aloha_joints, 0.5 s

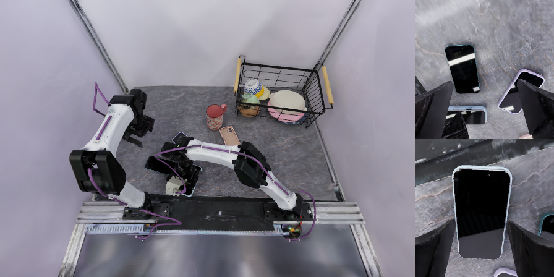R joints 67 136 116 -72 -23 -93, 135 131 44, -40 13 -91, 32 95 -1, 70. L joints -1 91 81 -73 -20 -71, 293 325 159, 10 34 -94, 95 -33 -2, 84. Camera -111 14 854, 50 3 -87, 1 -100 -3
[-0.025, 1.594, 1.405, -1.280, -0.352, -1.244, 0.99, 1.177, 2.369, 2.033, -1.265, -0.408, -1.627, 0.82]

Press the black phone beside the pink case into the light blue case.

[-0.025, 1.594, 1.405, -1.280, -0.352, -1.244, 1.00, 1.196, 2.375, 1.974, -1.198, -0.345, -1.602, 0.35]
